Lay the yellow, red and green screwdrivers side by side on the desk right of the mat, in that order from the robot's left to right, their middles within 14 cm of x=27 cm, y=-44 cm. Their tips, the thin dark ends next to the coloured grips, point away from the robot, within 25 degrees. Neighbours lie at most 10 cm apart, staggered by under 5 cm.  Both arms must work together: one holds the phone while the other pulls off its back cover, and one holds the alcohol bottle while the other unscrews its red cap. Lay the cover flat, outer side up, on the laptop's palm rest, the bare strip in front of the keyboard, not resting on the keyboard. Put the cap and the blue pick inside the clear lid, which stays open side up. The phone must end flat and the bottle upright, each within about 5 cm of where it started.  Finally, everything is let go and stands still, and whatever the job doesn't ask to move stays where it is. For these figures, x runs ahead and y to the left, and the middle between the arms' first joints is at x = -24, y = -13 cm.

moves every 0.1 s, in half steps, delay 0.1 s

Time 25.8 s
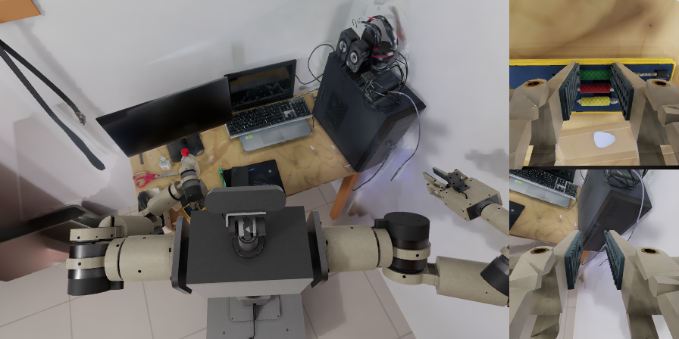C561 R628684350492562578587466536021e675682281 L444805375500600500422500438028e402760343

L500500500500500500473
L500500500500500500473
L500488500
L500476500
L502482500
L502494500
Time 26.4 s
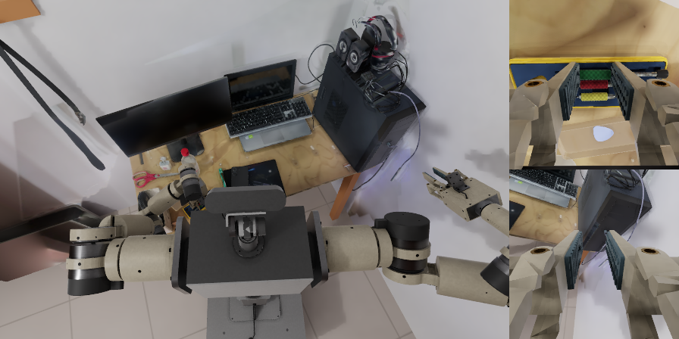C561 R628684350492562578587466536021e675682281 L444802374500600500421500438028e403760344

hold
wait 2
L508496506500492496490e502498502
L527486525499470486490e510494504
L548472544495446474490e520490507
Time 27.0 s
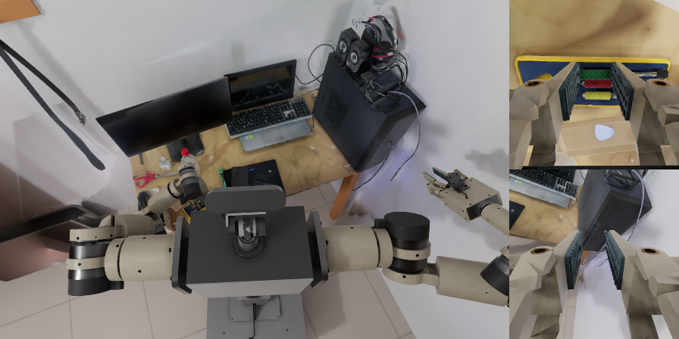C561 R628684350492562578587466536021e675682281 L446801376503600500426502433028e404759344

L561460559492430464490e526488507
L567450567488422457490e530486506
L565446569482424457490e532484506
L555450563480432459490e530484506
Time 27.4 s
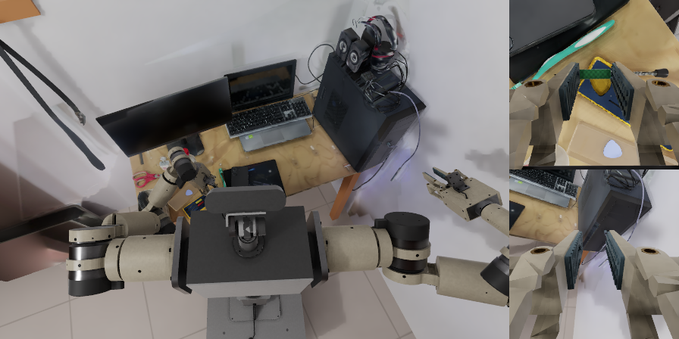C561 R628684350492562578587466536021e675682281 L460791390532595502476510404028e409756345

L542458550482446467490e524488501
L523474529487470481490e516492503
L507490510496490494490e504496502
hold
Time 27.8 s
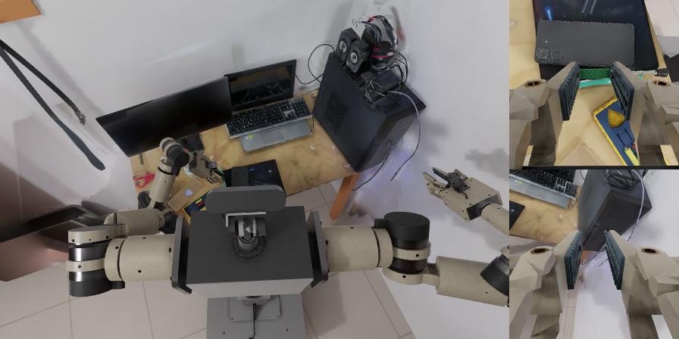C561 R628684350492562578587466536021e675682281 L467784399549587505510500400029e414754346

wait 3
Re500498500
R496498500498502504500e498494498
R492496502496504508500e496488498
R490496503493506512500e494482498
